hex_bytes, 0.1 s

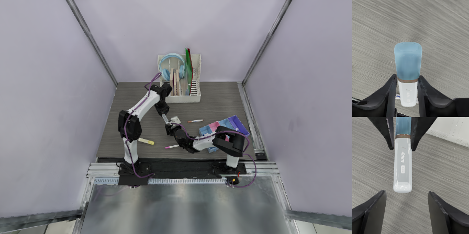R -67 833 435, -48 11 87, 88 1 48, 49. L -114 827 509, -13 97 18, 87 2 50, 22. Camera 966, -3 86 50, 100 3 0

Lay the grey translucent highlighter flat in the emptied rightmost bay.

7FF7FA83580480880A700800800800800800800FFF
